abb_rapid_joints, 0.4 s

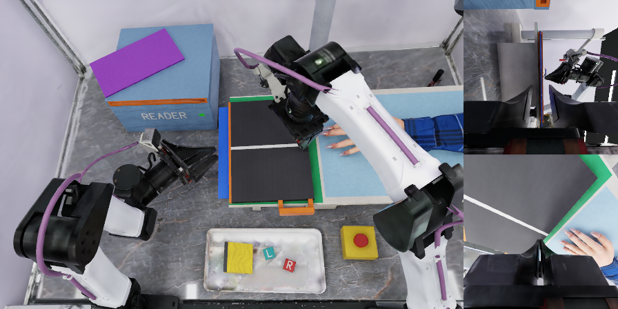R joints 35 126 134 -87 0 0, 347 -62 179, 16 11 -98, 57 -82 0, 0. L joints -5 103 18 86 39 -90, 333 140 139, 72 -70 1, 0 0 100, 35. Camera -4 4 835, 43 11 -89, 6 -99 -10
T_ROB_R: MoveAbsJ [34.7,126.2,133.8,-86.7,-0.1,0.0], vmax, fine, tool0;
T_ROB_R: g_MoveTo 0.0;
T_ROB_L: MoveAbsJ [-4.8,103.3,18.4,85.7,39.4,-90.0], vmax, fine, tool0;
T_ROB_L: g_MoveTo 35.4;

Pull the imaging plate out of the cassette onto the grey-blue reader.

T_ROB_L: MoveAbsJ [-8.6,102.2,17.8,84.7,34.6,-89.7], vmax, fine, tool0;
T_ROB_L: g_MoveTo 35.8;
